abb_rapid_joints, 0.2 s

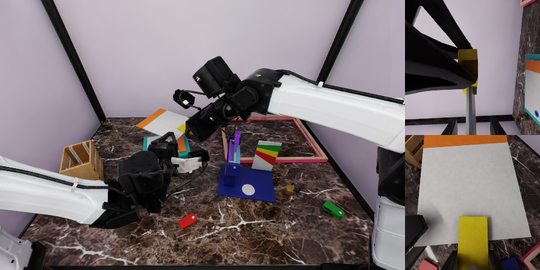R joints 59 114 113 -47 0 0, 310 36 255, 39 55 -74, 81 -58 0, 28. L joints -69 94 43 52 -64 93, 284 95 245, 100 -8 -1, -1 3 -100, 32. Camera -89 1 581, 76 1 -65, 0 -100 -1
T_ROB_R: MoveAbsJ [58.9,113.6,113.3,-47.4,0.3,-0.2], vmax, fine, tool0;
T_ROB_R: g_MoveTo 27.5;
T_ROB_L: MoveAbsJ [-68.8,93.8,43.2,52.0,-63.8,93.3], vmax, fine, tool0;
T_ROB_L: g_MoveTo 31.5;

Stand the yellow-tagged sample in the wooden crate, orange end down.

T_ROB_R: g_MoveTo 0.0;
T_ROB_L: MoveAbsJ [-68.6,94.9,44.9,51.5,-63.0,92.0], vmax, fine, tool0;
